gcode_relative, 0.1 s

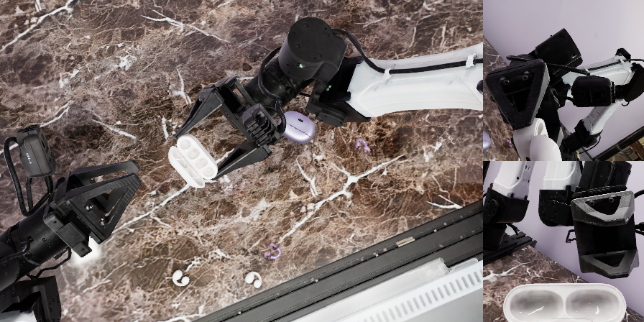R 255 95 190, -36 93 5, 84 30 44, 68. L 251 184 230, 20 -97 10, -59 -4 81, 40. Camera 124 88 753, 17 -7 -98, -38 -93 0

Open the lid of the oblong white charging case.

T1 G91 G1 X-6.5 Y-6.7 Z-7.9 A-2.7 B1.1 C-0.1 S64.2
T2 G91 G1 X0.0 Y0.0 Z0.0 A0.0 B0.0 C0.0 S40.8
